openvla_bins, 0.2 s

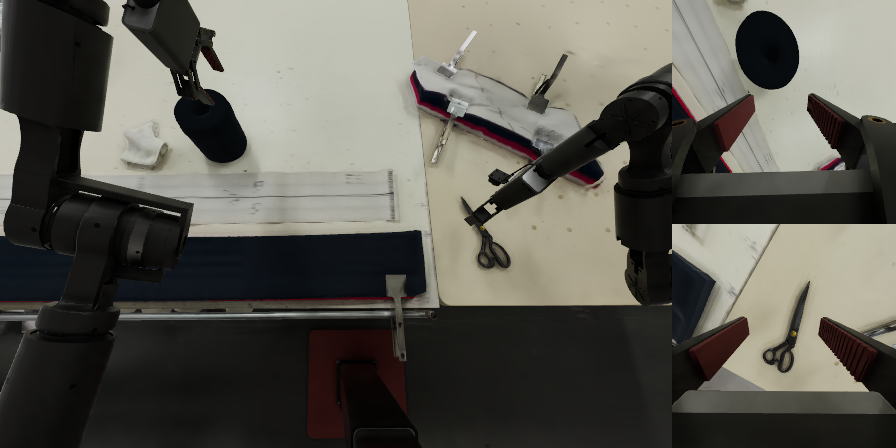R 360 -33 686, -2 28 96, 78 -60 19, 84. L -260 -294 583, -4 4 100, 24 -97 5, 67. Camera 742, 2 -29 -96

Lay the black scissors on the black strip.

133 133 132 128 130 136 255 128 128 128 128 128 128 203
